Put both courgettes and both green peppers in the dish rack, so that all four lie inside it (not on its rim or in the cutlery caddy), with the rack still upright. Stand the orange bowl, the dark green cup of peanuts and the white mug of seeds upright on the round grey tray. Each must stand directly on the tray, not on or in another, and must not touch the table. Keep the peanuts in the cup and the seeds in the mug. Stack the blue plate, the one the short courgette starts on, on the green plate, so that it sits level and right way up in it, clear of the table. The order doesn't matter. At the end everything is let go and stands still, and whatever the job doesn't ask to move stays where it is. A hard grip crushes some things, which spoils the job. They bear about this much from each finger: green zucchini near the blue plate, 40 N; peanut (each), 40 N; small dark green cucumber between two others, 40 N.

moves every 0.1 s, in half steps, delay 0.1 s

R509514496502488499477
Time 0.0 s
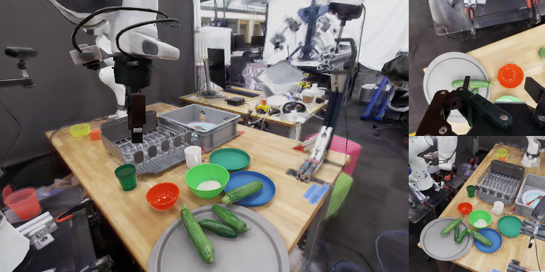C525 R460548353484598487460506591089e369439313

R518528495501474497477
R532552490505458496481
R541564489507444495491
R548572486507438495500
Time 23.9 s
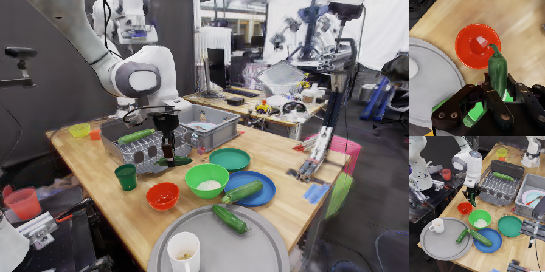C525 R468589393500600492489508599031e400445343

R421470595496468500490
R421470595494466500490
R421472595493466498490
R421478597495468498490
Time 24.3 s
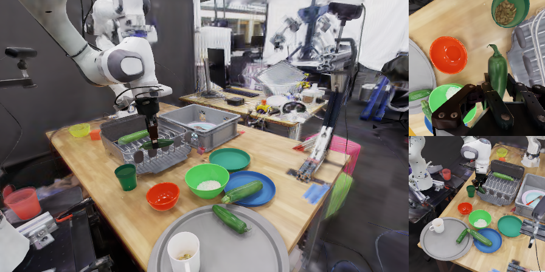C525 R451582414503599489464512592031e395444345

R420488597495468498490
R421502597495468498490
R422506598495468498490
R444552573495476498490
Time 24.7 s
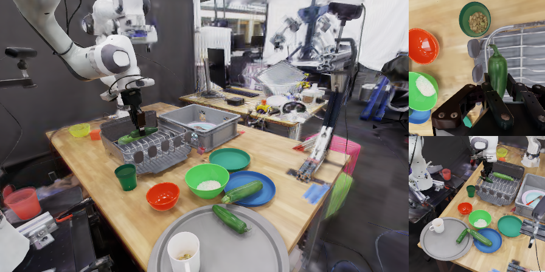C525 R433580434508599487442515580031e392446353

R467594547496482500490
R501614513499490498490
R511600500
R512556491
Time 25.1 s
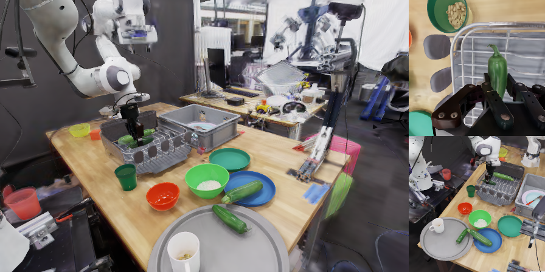C525 R427599441511598485434518573031e394454367

R507538497
R504526500
R504526499
R503518501501500502514
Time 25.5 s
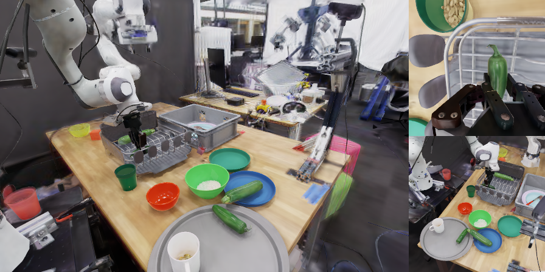C525 R428607440511598486434518573031e396458371

R501506502501500502512
R501498504500500500512
R498500501500500500505
hold
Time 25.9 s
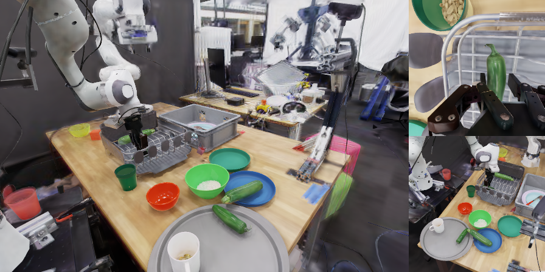C525 R429608440511598486434518573043e397458372

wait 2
R497474503
R494448507
R483404500498492501495
R475382490499486503495
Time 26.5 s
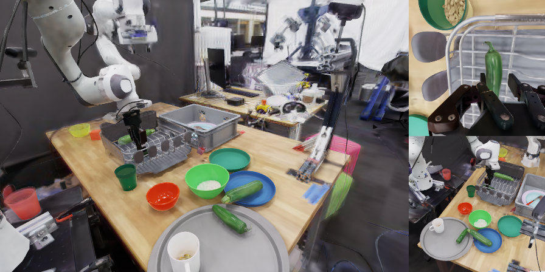C525 R428601441512598486433518572042e395455367

R464410445501460502500
R460450408501438502500
R459494383503430503500
R464500394505430502500
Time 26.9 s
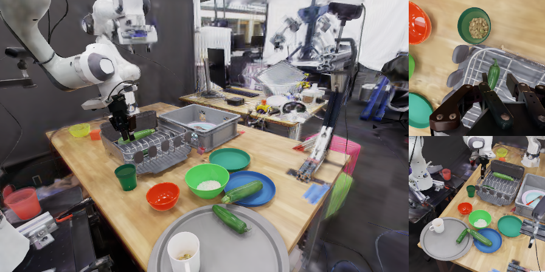C525 R421585429515598490412518545037e388444349

R466514401503434501500
R464532407503438501500
R473536435503456503500
R487530460503474501500
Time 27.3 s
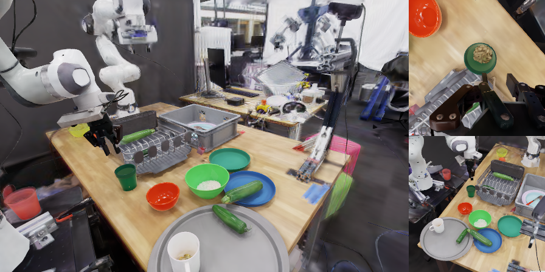C525 R413589409516599498401516500037e384440335

R498514488502488499500
R500506500
hold
hold
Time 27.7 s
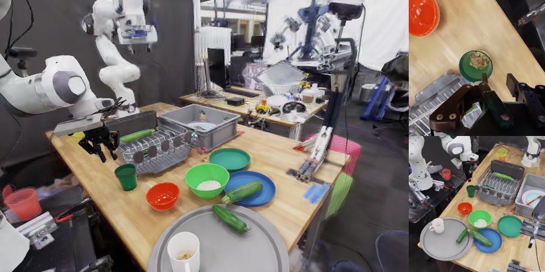C525 R412592406516599501402516492037e384440334

hold
R506526500
R511552500
R511568502
R511564506
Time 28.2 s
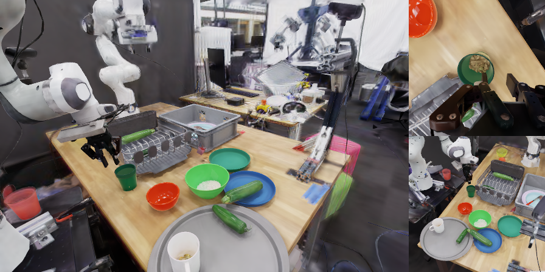C525 R413599405515599500402515492037e388441341

R508544505
R506534504
R503518503500500500463
R501512504500500500463
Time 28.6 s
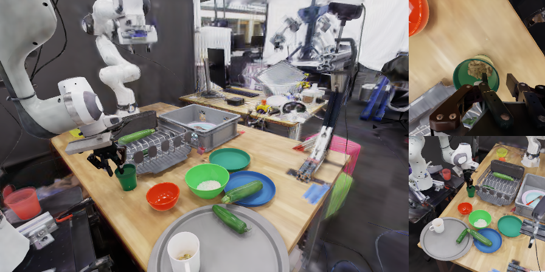C525 R415608405515599501402515492036e394446352

R501504502500500500466
R501502502500500500477
R500500500500500500487
hold
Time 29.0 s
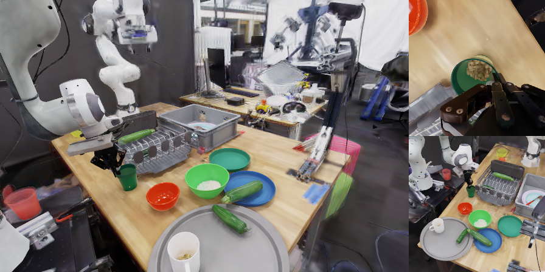C525 R415609406515599500402515492004e395447353

hold
hold
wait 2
R499480498
R502460495
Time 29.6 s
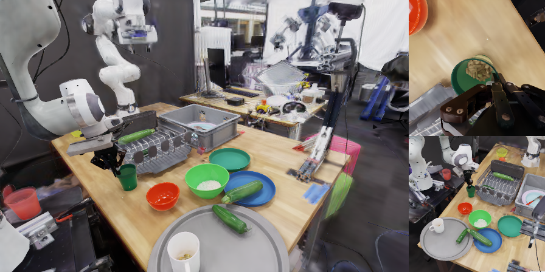C525 R415609406515599500402515492004e394446352

R503434490
R502424484
R499440487
R500458489
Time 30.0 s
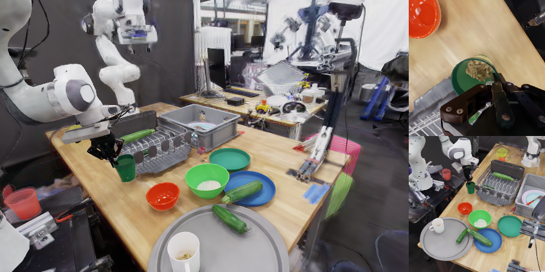C525 R416596404516599501402516492004e388441340

R500484496
R499494498
hold
hold
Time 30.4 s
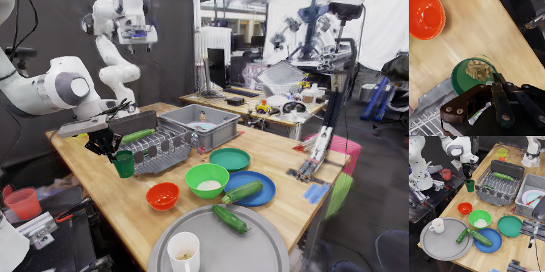C525 R416593404515599500402515492004e384439333

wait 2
R508478493
R518458487
R548440462
R568440444
R592466428
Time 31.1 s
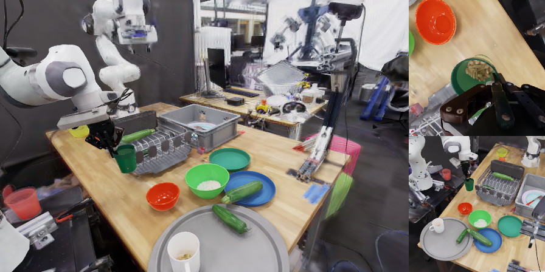C525 R422584399516599500402516492004e380438323

R598492426
R604510424
R604508426
R604506426
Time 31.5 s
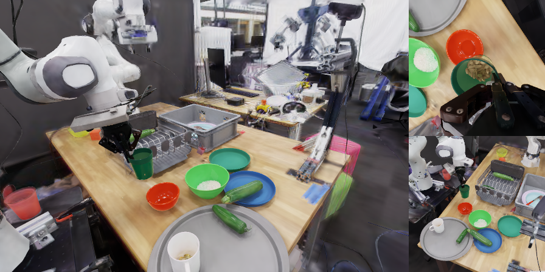C525 R442581383515599500401515492004e380439316

R604506426
R605510428
R604510426
R604512426
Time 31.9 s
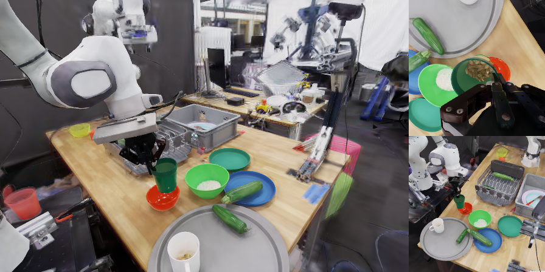C525 R464582367515599500401515492004e386439318

R604512426
R605514428
R605514428
R605516428
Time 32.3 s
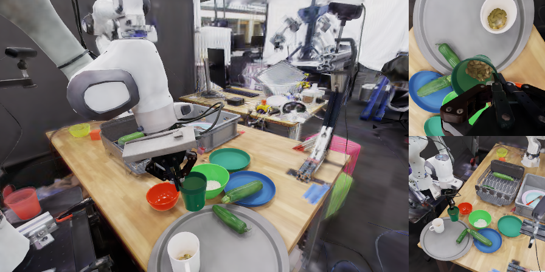C525 R485585351515599500401515492004e397441324

R605516428
R604518426
R605520428
R585550442
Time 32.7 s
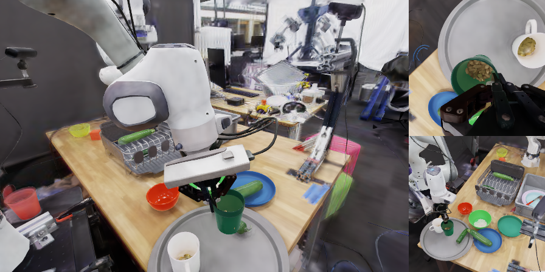C525 R506588335516599500402516492004e411447335

R565578456
R531584482
R517564494
R503536503
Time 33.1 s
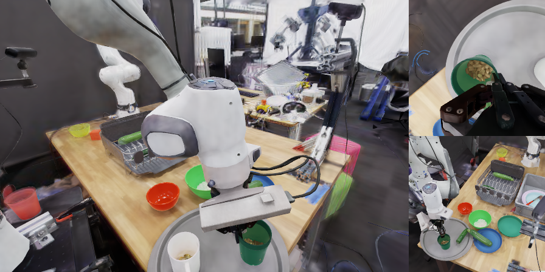C525 R516602328515599500401515492004e427457339

R504530499
R505522496
R505514496
R503506497499500498524
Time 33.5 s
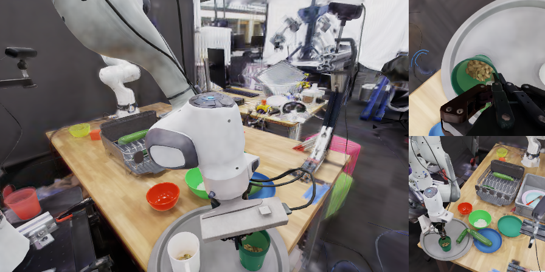C525 R516607328515599500401515492004e430460340

R503504497499500498524
R501504497499500498522
R501504497500500500512
R500504496
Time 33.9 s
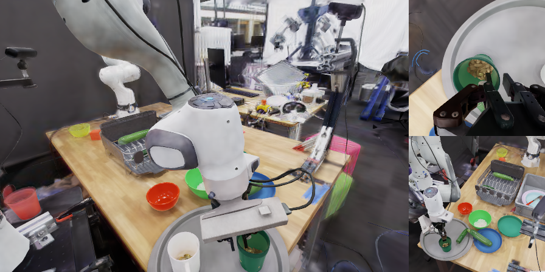C525 R517608328516599500402516492027e431460340

R501502497
hold
hold
hold
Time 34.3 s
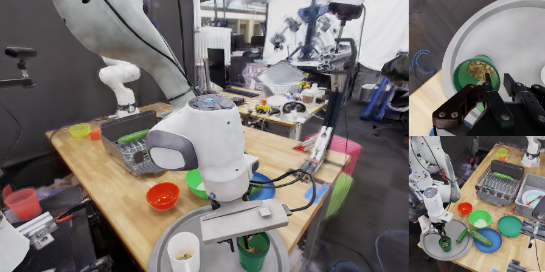C525 R517608328516599501402515492028e431460339

R496474501
R493448503
R499422541499522509533
R506420577499542515533
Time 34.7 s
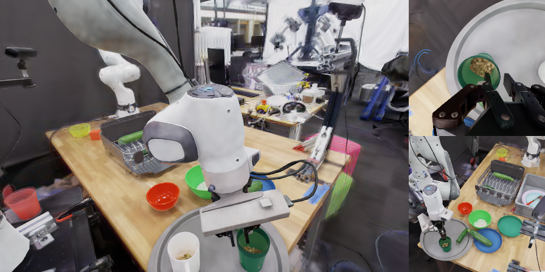C525 R517601329515599501401515495030e428458340

R527456616499558520530
R537490623502566521520
R544514614504566522511
R547510623508566521500
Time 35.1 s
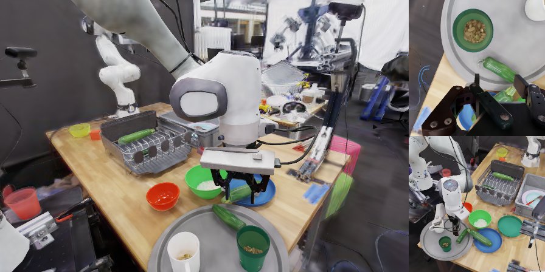C525 R522594352501600499408502538061e424459350

R541504624511564517500
R537508614513560517500
R527510582511544511500
R520504552507528506500
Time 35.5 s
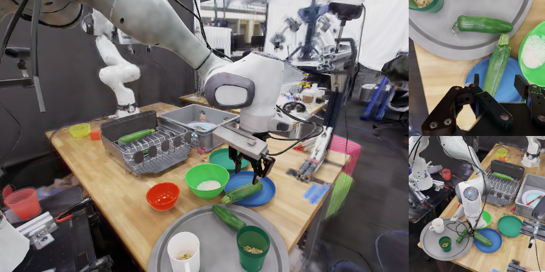C525 R530596377491599509434487574062e432471358

R508498521503512503500
R501498508
hold
hold
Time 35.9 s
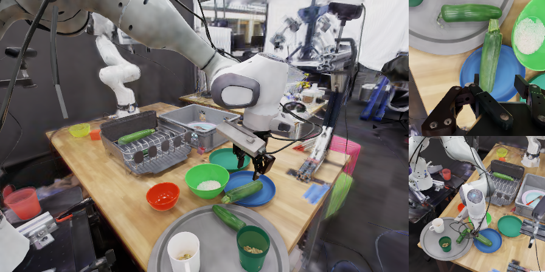C525 R531597382490599512441484579062e434474359

hold
hold
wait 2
R497520499500504500500
R496542500499506498500
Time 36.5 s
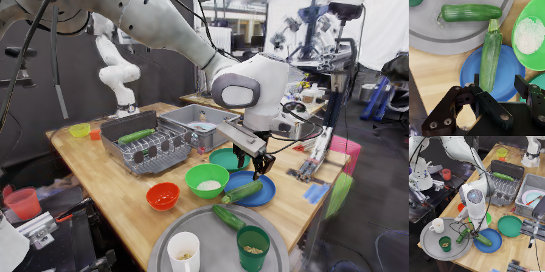C525 R531597382489599512442484580062e434475360

R493574503499506498500
R493588509499506498500
R497570508
R500548506
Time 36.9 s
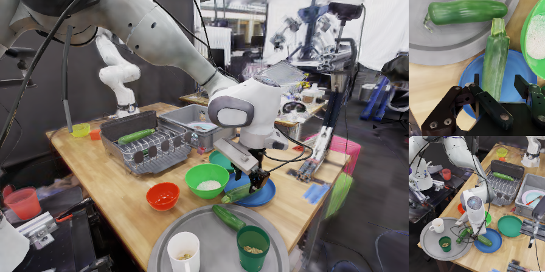C525 R529611382490599512445485582062e437480362

R500526506
R500524504
R501520502500500500460
R501510504500500500460
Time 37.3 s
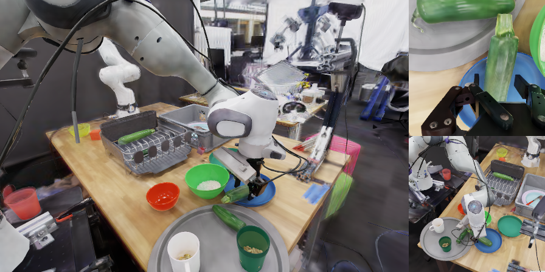C525 R529618383490599512445485582060e439484363

R503502503502500499460
R501500502502500499460
R500502500500500500460
R500500500500500500460
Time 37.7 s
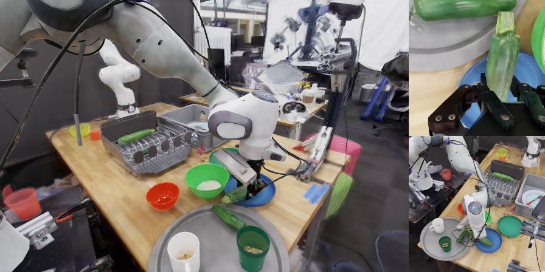C525 R529619383490599513445484582041e439485363

R500500500499500498460
hold
R500476500
R497452499
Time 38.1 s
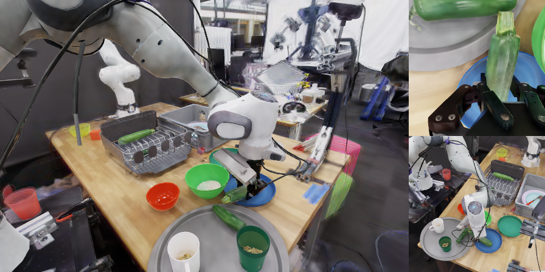C525 R529618384491599512445485582041e439484362

R497414499
R495396498
R497416497
R497446497
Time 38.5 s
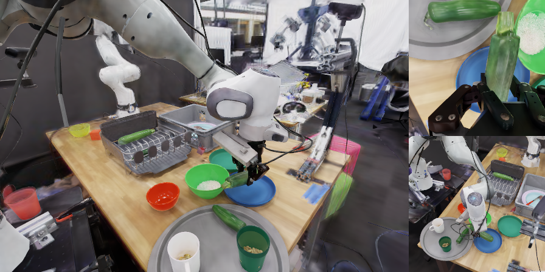C525 R530602384491599513445484582041e435476360

R499484496
R497494499
R497496499
R499496498
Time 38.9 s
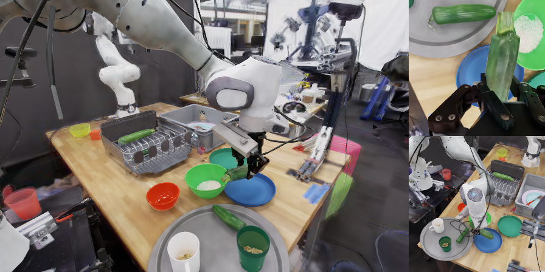C525 R529598384491599513445485582041e433473359

R499496498
R499496498
R499496498
hold
hold
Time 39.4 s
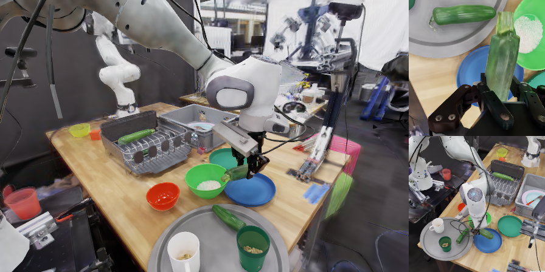C525 R529598383491599512445485582041e433472359

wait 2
R480494516
R462488534499498498490
R431480561499496496490
R415476573500498494490
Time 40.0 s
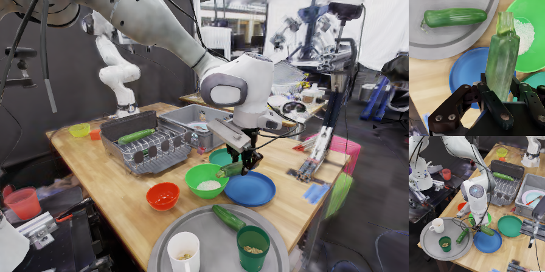C525 R524596388491599512444485582041e429469360

R402474580500498494490
R404472580499498492490
R406472579499498492490
R407474581499496492490
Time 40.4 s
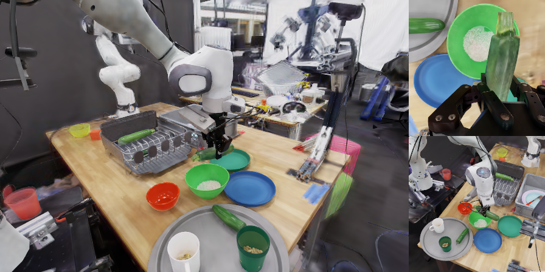C525 R504590406495599511442488580041e415459361

R404472580500496494490
R407472581500498494490
R409472580500498494490
R407472581499498492490
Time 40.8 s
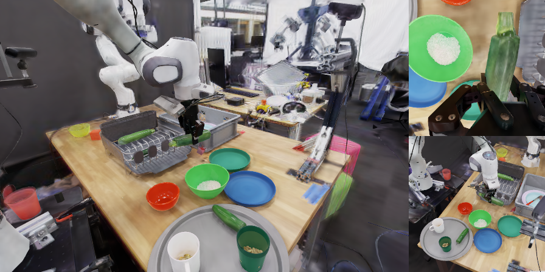C525 R483584423499599511439491579041e404453360

R406476583501498491490
R405478581502496493490
R407496581500496494490
R409510582500498494490
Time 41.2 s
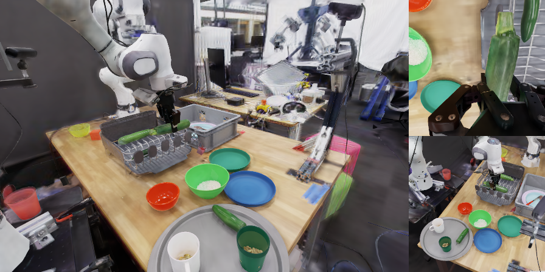C525 R462579441503599511436493577041e395450360

R409528586499498492490
R411536586501498491490
R413536587502498493490
R413534585502498493490
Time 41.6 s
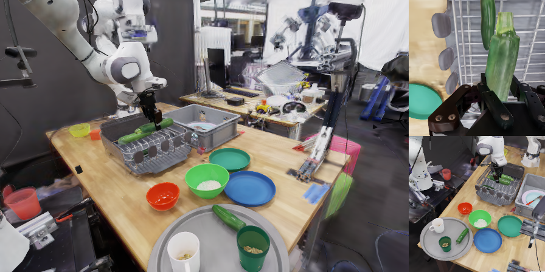C525 R442585458508599511435497576041e389453367

R413534587500498494490
R411536588500496494490
R430550570
R455560550500500496490
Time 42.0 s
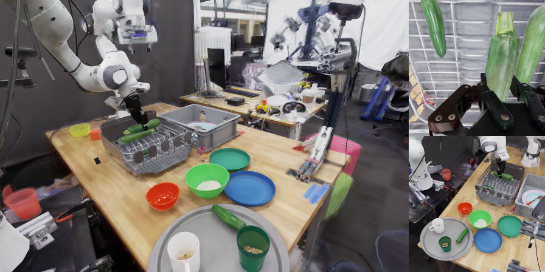C525 R422592475512599512432499574041e382461377

R487554522
R496540512
R501526502
R503524503
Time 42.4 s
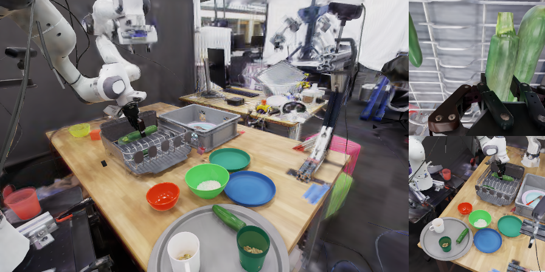C525 R418602479514598511433501574041e380467384

R500520504501500502514
R498510507501500502512
R500500506501498502513
R499502503501498502505
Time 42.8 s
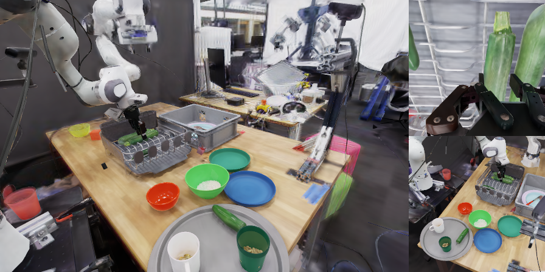C525 R419605479514598511433501574051e380469385

R498504501
hold
hold
hold
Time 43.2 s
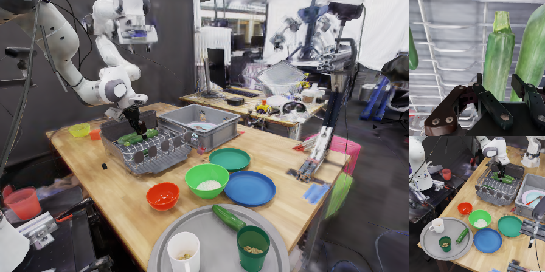C525 R419605479513598511432500574053e381469385

R502476499
R503448497
R530426461498486501507
R555426425496474501507
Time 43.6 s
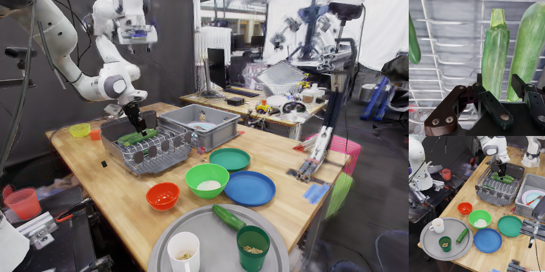C525 R419598479512598512431500572054e382465381

R578450397496468501500
R580466396497464503500
R576476396497462503500
R578472397497462503500
